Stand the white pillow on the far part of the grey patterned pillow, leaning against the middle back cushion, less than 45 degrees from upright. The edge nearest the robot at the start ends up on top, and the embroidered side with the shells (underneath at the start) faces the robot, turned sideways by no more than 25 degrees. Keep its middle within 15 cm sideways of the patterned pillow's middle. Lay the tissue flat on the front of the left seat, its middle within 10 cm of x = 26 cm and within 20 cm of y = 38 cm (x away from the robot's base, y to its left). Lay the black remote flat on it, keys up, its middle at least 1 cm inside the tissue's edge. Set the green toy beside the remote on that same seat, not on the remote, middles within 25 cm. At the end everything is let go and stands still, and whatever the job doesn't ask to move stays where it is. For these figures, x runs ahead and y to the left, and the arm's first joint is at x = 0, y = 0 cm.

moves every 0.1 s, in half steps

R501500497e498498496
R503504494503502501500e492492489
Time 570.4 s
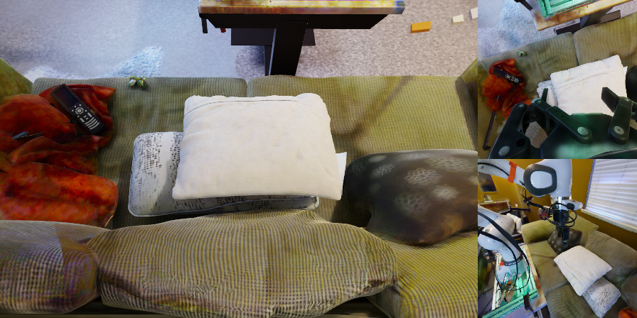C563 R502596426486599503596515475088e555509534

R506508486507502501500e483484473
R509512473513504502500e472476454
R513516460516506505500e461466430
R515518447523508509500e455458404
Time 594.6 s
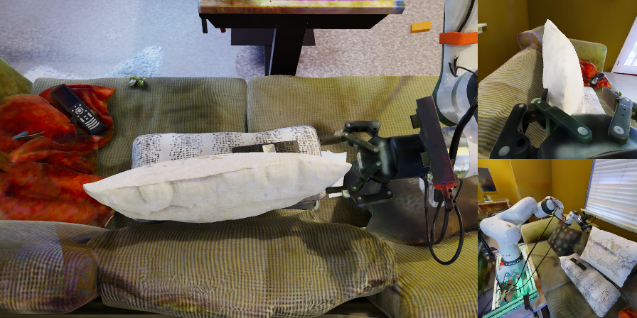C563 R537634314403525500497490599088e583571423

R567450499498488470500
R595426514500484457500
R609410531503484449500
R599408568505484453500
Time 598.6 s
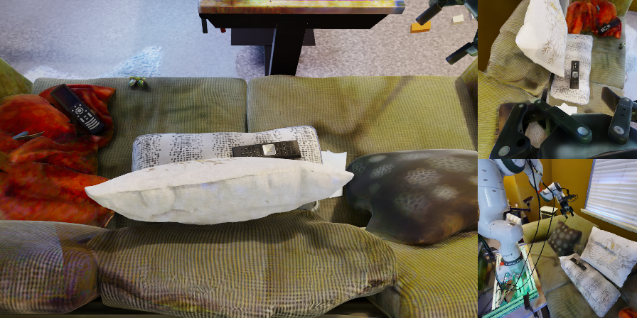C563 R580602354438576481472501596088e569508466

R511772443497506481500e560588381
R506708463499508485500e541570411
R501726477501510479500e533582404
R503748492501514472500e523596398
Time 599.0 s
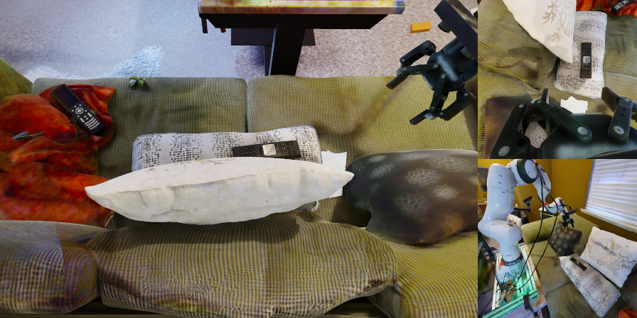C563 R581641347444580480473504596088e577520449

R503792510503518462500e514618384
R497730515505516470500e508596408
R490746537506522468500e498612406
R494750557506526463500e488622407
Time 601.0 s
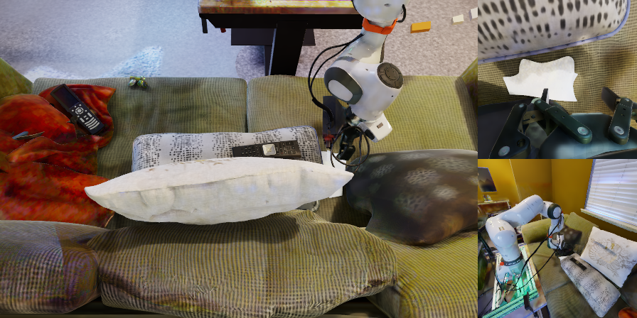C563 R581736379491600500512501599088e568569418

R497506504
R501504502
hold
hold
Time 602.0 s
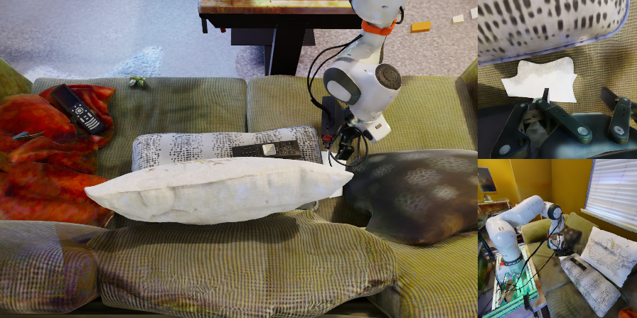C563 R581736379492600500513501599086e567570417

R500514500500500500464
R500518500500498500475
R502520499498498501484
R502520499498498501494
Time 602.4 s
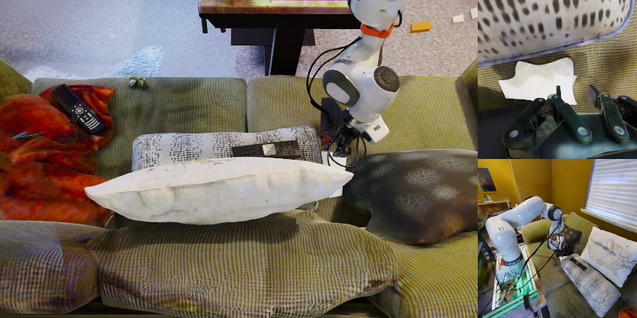C563 R581739379492600501514500599050e567572417

R504520498
R503520496
R503518496
R502520495
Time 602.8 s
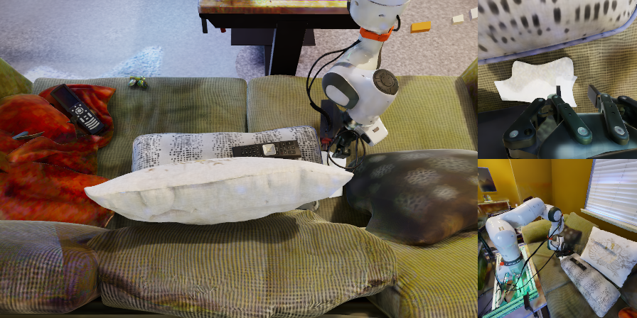C563 R581742380491600501513500599050e568575417

R502520495
R500520496
R500520496
R500520496
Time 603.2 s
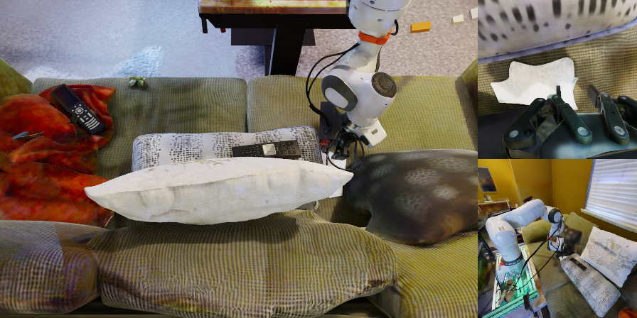C563 R581744380491600501514500599050e568578417

R502520495
R502520495
R502520495
R502520495
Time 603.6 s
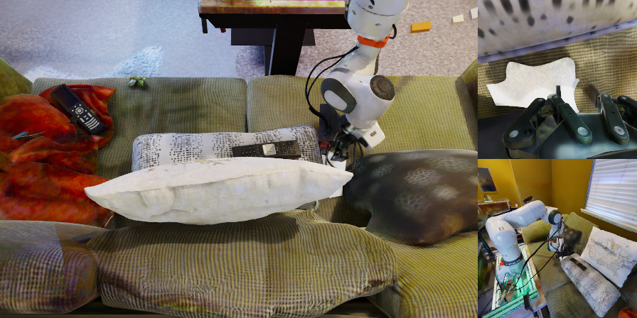C563 R581747380491600501514500599050e568580417

R500520496
R499520494
R500500500500500500500
hold
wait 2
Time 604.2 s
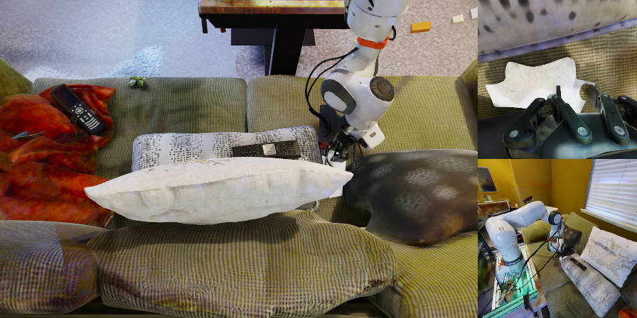C563 R582747380491600501514500599050e568581417

R500500500500500500460
R500500500500500500460
R499500503500500500460
R497504508503498501461
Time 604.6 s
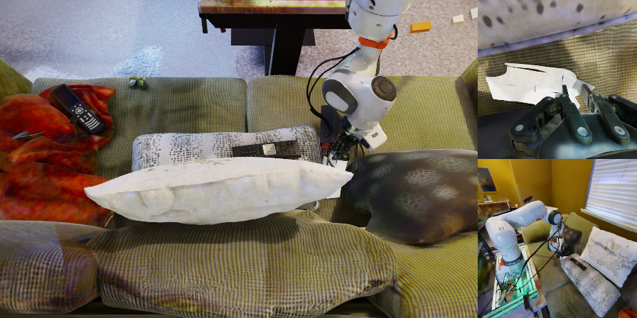C563 R583746378492600500514501599024e568580417

R492506511503500501470
R482512514502500504482
R485510510501500502491
R489506506501498502491
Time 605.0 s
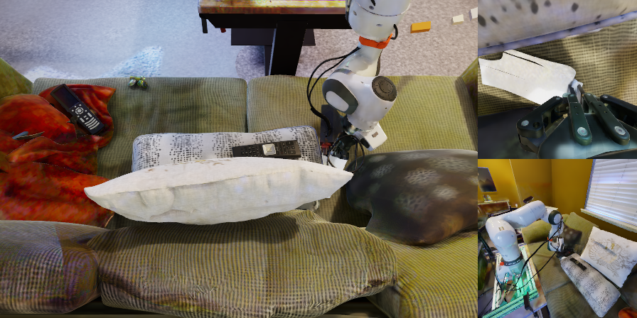C563 R583747379492600501514500599009e568580417

R491504505500498500491
R493504504
R508476532502502499491
R523446562502508499491
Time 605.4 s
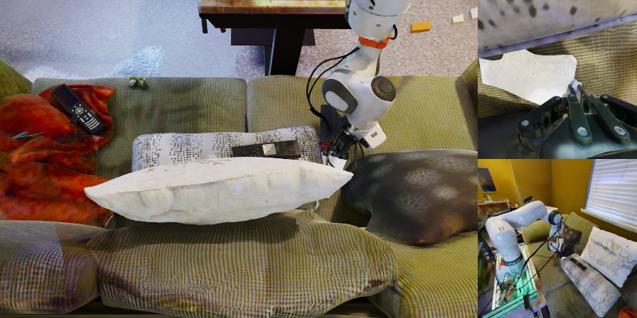C563 R583747380492600501514500599009e569580417

R536438587504516498491
R548434601505522497491
R552434595505524497491
R556438586505526497491
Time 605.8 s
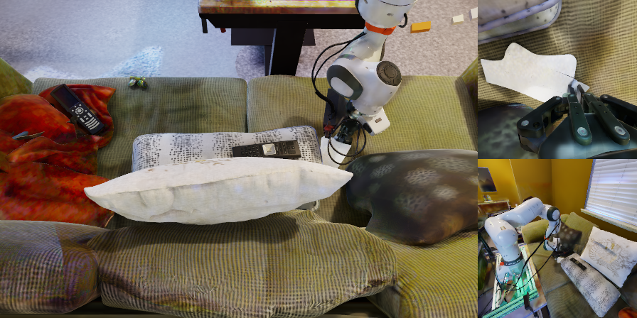C563 R588743393493600506523496597009e573575419

R559444582507526496491
R563450578509526495491
R567456578509526495491
R570458574510526497491
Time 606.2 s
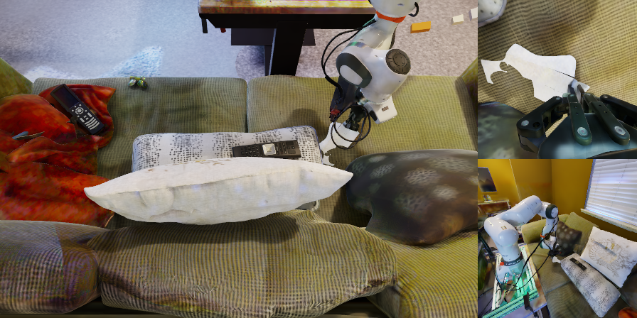C563 R597741405496599511535491593009e577571420

R569462572510524497491
R571466571511524499491
R571470571512522501491
R569474568513522502491
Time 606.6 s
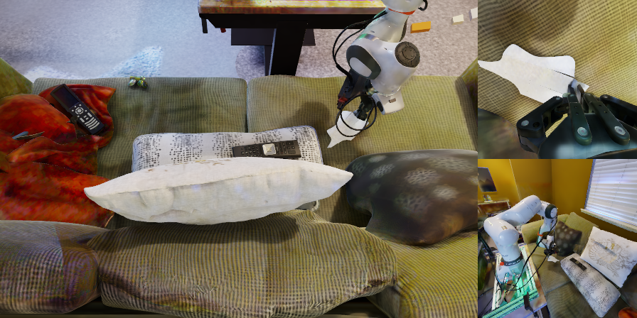C563 R606740415500599517544485589009e579571421

R571482567512520505491
R572488564513520507491
R567494560511518508491
R553496542507514505491
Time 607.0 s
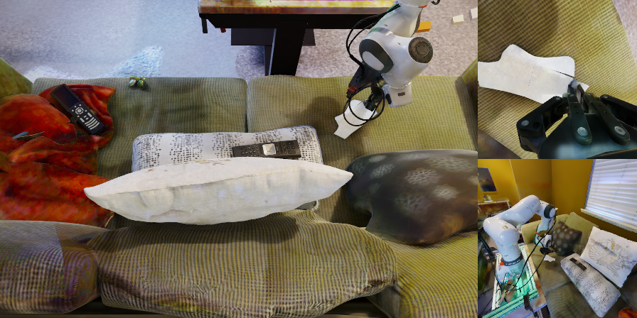C563 R617739426500597524553479582009e584571423

R546500532505512504491
R541502526505510504491
R539502523505510504491
R537502519505508504491
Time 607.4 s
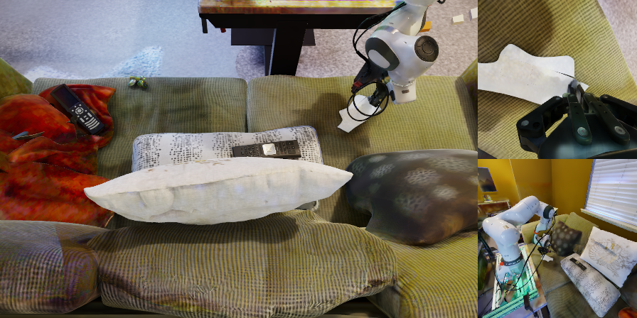C563 R622740431500596527557478579009e586573425

R535500516504508503491
R531498511502506504491
R528496510502506504491
R525496509502506504491
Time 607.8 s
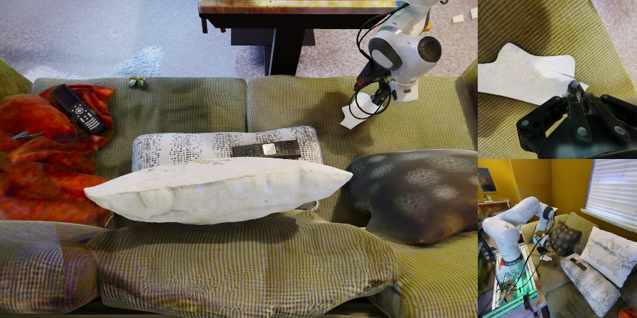C563 R625741433500596529559477578009e588574425

R526496511502506504491
R525496509502506504491
R521494505
R517494502
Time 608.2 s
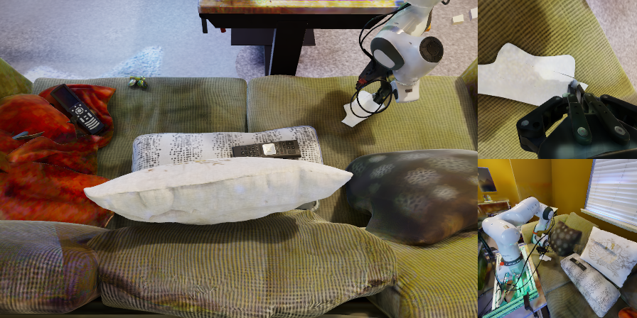C563 R627742435501595530560476576009e588575425

R513492500
R512492498
R512490498
R512490498
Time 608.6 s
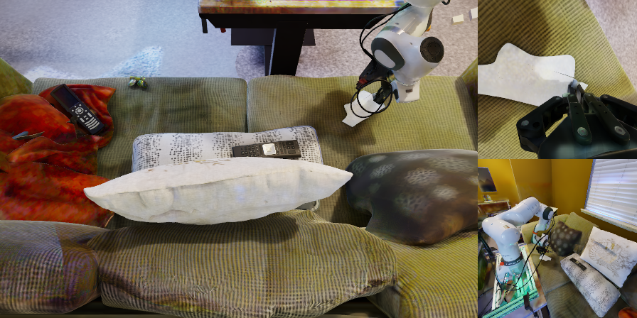C563 R627742435500595530561476576009e589575426

R511490499
R506492499
R501492497
R496492497
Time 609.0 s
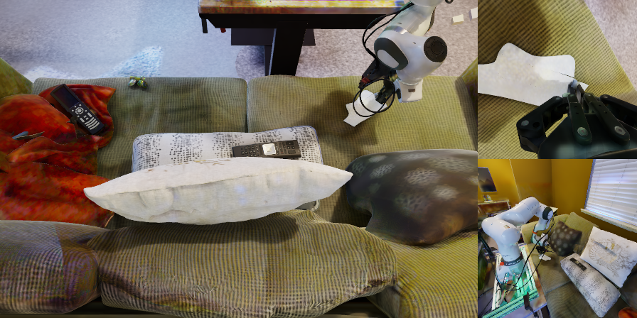C563 R629742435500596530561477576009e589575426

R495492496
R495494498
R495494498
R494496501
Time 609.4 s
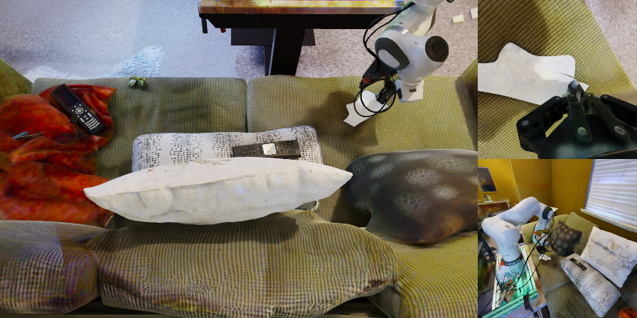C563 R629741435500596529561477576009e589575426

R494498501
R495498503
R495498503
hold
hold
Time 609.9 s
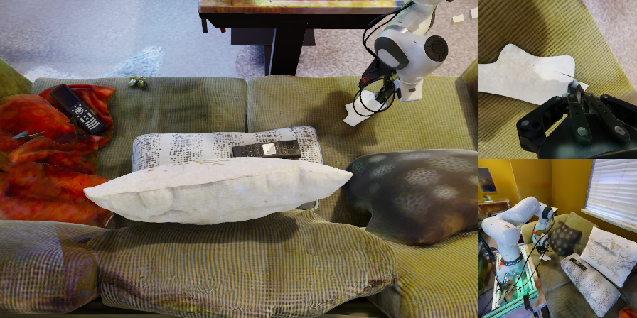C563 R628741435499595530561477576009e589574426

hold
R502500499499500498540
R502500499499500498540
R501488497499500498540
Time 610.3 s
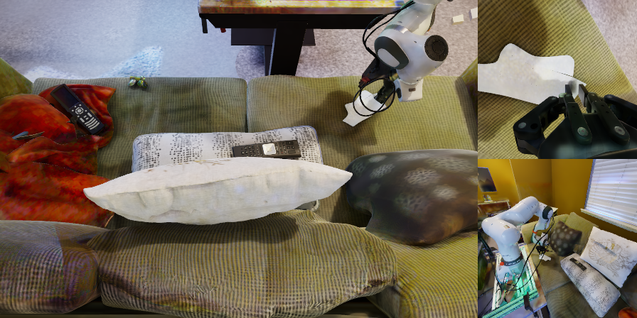C563 R628741435499595530561477576019e589574426

R501476497499500498540
R498452492499498498540
R495434491499498498536
R482408478498492496527
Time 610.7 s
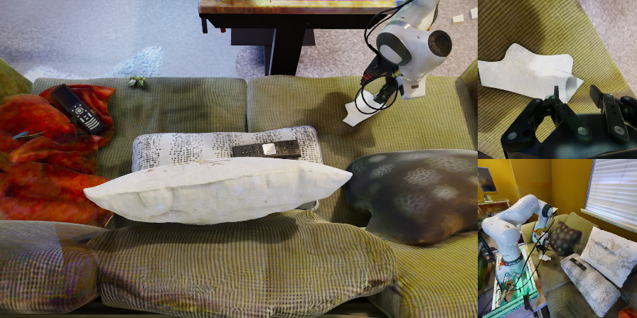C563 R628735433499596528561478576061e588568427

R468388469495486496518
R450376456495476494508
R436372446494466492500
R426372439491462491500
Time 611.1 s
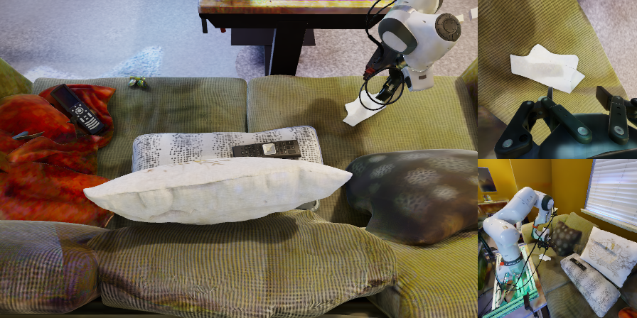C563 R622720425499597524553480582074e582553427

R422374437491460491500
R423376439491458491500
R426378439491456491500
R449410459494466492500
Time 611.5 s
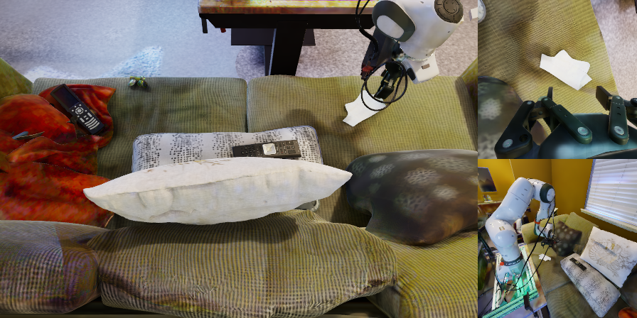C563 R610703415500598519538483591074e571539430

R471444479495478496500
R492474497499486498500
R505492506502488499500
R511498503502490499500
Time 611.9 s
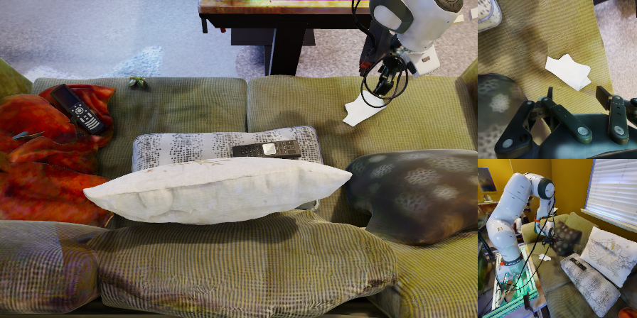C563 R607698414500598518533483593074e566533432

R510498497499490498500
R505498493499494498500
R502500490
R502500490
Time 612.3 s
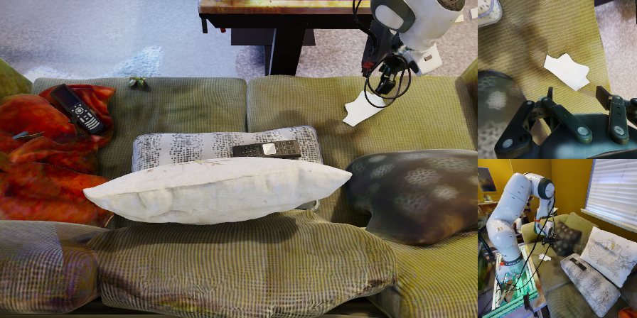C563 R608698414500598518530483594074e566533432

R502500490
R502500495
hold
hold
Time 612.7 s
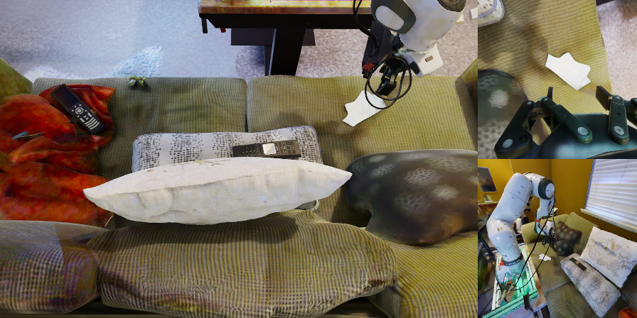C563 R608698413500598518530483594074e566533432

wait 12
R499502498e499502498
R492502489499498498500e496502497
R483502475498496496500e489502497
R471502457497492495500e483502493
R458502441494490492500e476502492
R444500428493488490500e469502492
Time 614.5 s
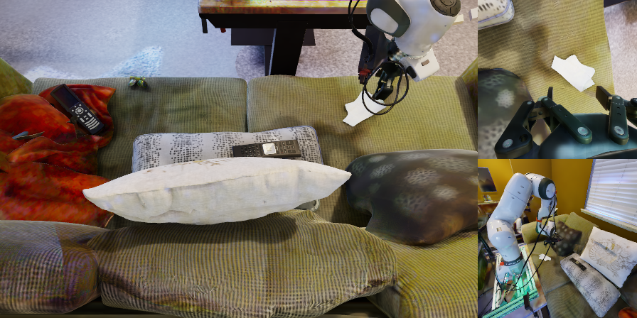C563 R604698408500599516526484595074e563533431

R434500417490486489500e463502490
R423500409489484488500e460504489
R413498403486482487500e457504491
R402498402485480488500e455504492
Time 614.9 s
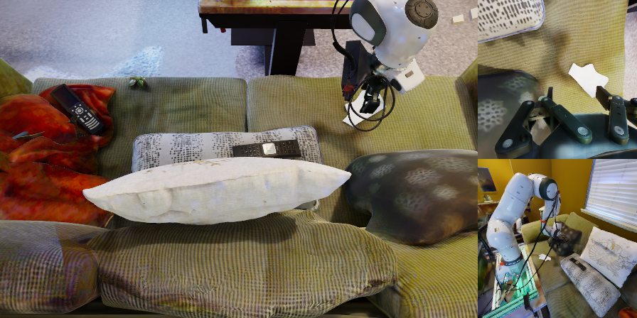C563 R591698395504599512518487598074e556533430

R392496401481480490500e453504493
R381494402480478492500e452504494
R371492405479478495500e450504495
R365492410480476497500e449504497
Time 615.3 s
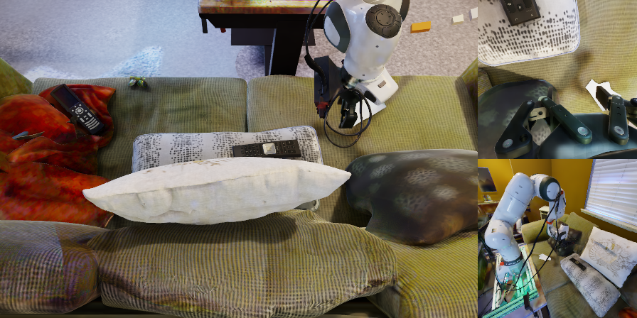C563 R572697381506600505507495600074e548534429

R360490417478476498500e450504499
R358488423478476500500e453504500
R358488432479478502500e455504501
R363488441480478506500e458504502
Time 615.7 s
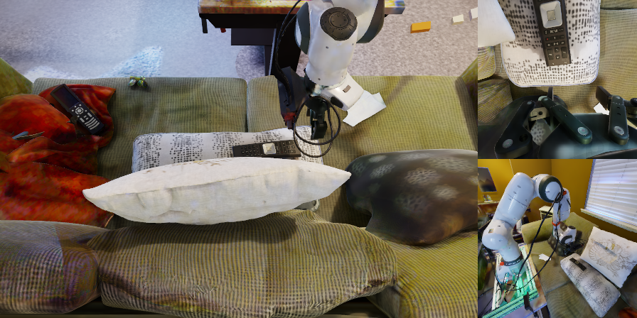C563 R550695371505600497495504600074e540534429

R370488450481480507500e462504502
R381488458483482507500e467504501
R394488465486484507500e471504501
R411490472486486507500e478504500
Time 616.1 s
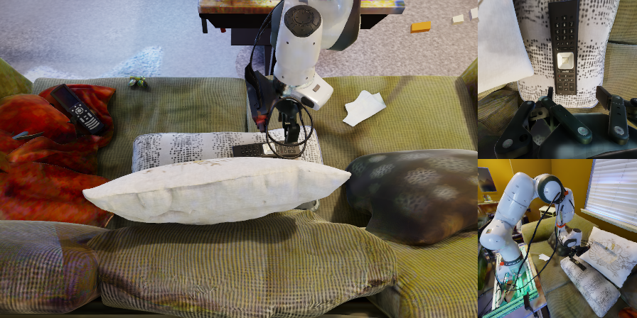C563 R531693366502600491486509599074e534534430

R429492476488490506500e484504499
R452494482491494505500e491504500
R473498487493496504500e496504497
R487498489495498503500
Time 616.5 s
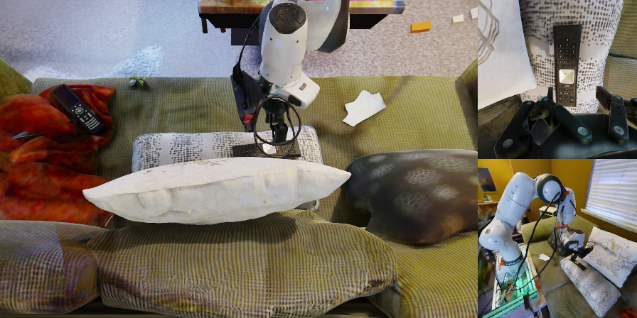C563 R524692365501599489483511598074e532534430

R494500489494498501500
R494500489494498501500
R494500489494498501500
R494498489494498501500
R494498492
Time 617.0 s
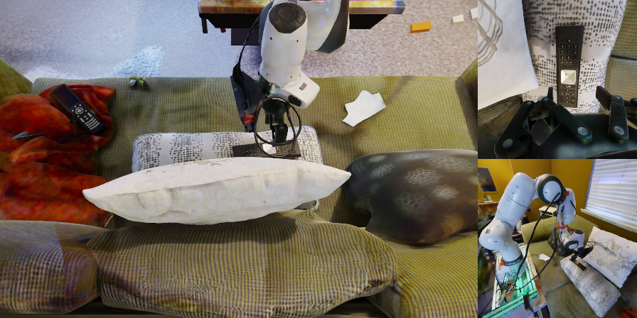C563 R524692364500599487482513597074e532534430

R495500496
R496500497
hold
hold
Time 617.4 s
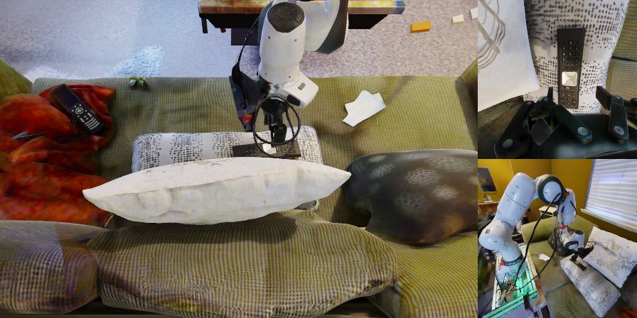C563 R524692363500599486482514597074e532534430

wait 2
R502504499
R501510497
R501514497
R500518496
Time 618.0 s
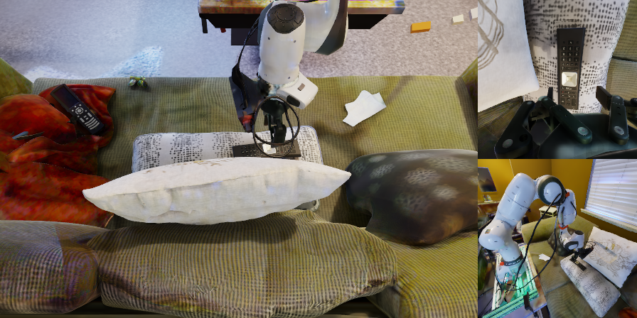C563 R523693363500599486482514597074e532535430

R499520494
R499518494
R498518492498500501500
R498520492
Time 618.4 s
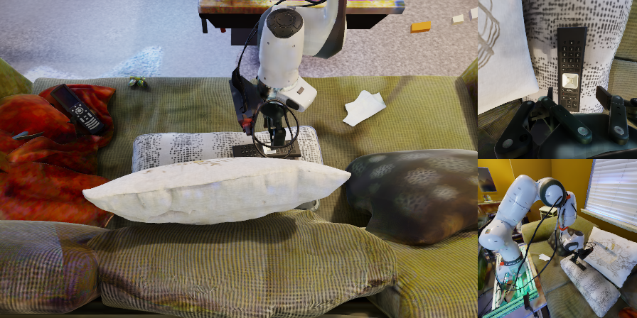C563 R523695363500599486482514597074e531537428

R497518495
R497520495
R496520493498500501500
R496518493
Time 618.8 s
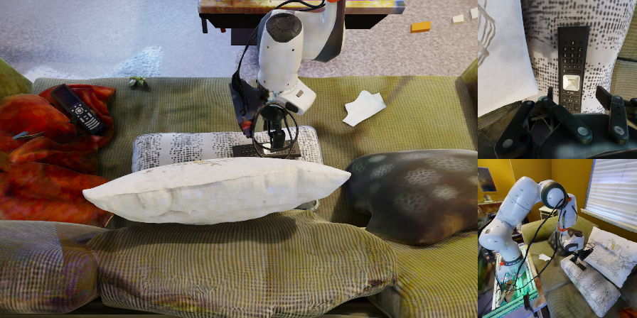C563 R523698362500599485482515597074e531539427

R496518493
R495520494498500501500
R495518494
R495518494
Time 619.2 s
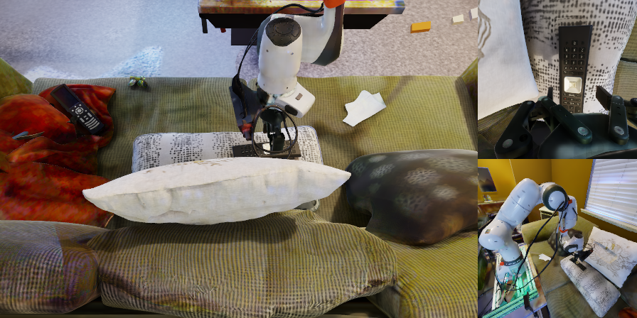C563 R523700362500599484482516597074e531542426

R495520494498500501500
R495518494
R495518494
R493520495
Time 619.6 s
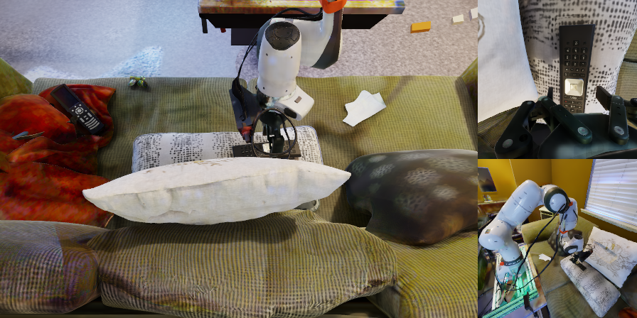C563 R523703361500599484482516597074e530544425

R493518495498500501500
R492518493
R493520495
R495518494
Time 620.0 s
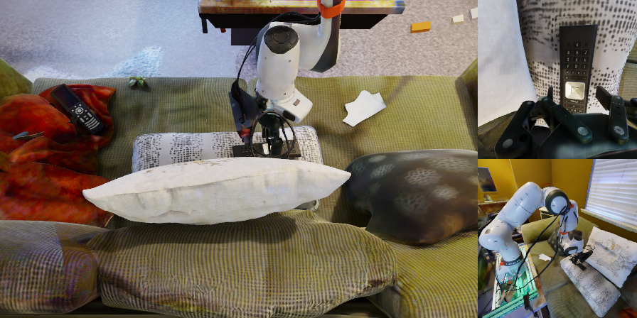C563 R523705361500599483482517597074e530546424

R495518494498500501500
R495520494
R495518494
R495520494498498501500
